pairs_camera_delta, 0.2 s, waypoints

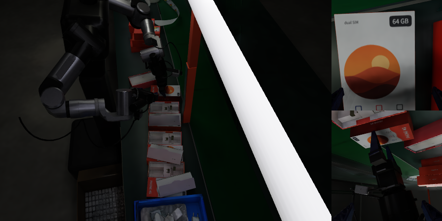R -85 -96 1260, 28 -20 94, -93 -28 23, 79. L -1 -125 1505, 27 61 75, -3 78 -62, 103. Camera 1177, 0 -62 -78

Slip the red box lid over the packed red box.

R: position x=+0 y=+0 z=+0 rotation rx=+0.1 ry=+0.1 rz=+0.0 grip=+1 | L: position x=+5 y=-7 z=+6 rotation rx=+0.0 ry=-0.2 rz=-0.8 grip=+1
